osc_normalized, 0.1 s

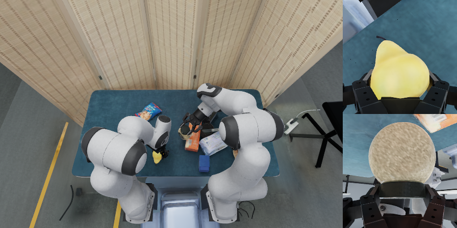R 363 -39 178, -53 68 -50, -79 -62 0, 56. L 238 139 63, -32 17 -93, 62 78 -6, 65. Camera -122 25 1242, 49 2 -87, 0 -100 -2

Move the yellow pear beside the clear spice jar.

[0.000, 0.000, 0.000, 0.000, 0.000, 0.000, 0.09, 0.010, 0.094, -0.002, 0.001, 0.001, 0.102, -0.11]
